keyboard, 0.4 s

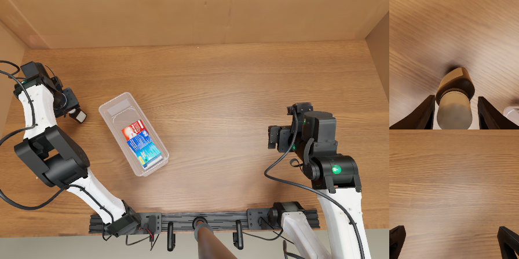R 269 666 239, -2 77 63, 100 0 3, 94. L -467 799 374, -13 97 20, 85 0 53, 42. Camera 900, -1 94 34, 100 1 0

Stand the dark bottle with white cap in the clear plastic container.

R> f1 k1 L> d1 x13
